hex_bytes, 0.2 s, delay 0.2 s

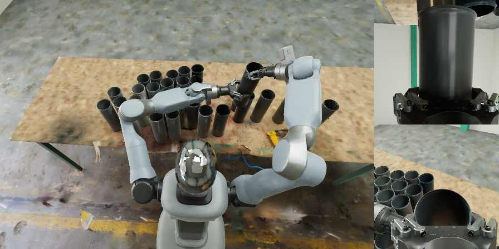R 310 686 725, -34 66 66, 89 0 46, 87. L 334 800 725, 99 2 14, -14 -6 99, 88. Camera 1224, -1 85 53, 100 1 0

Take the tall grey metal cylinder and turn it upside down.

7FC8027FD7F57F38060007FA7FA8028008008008BA
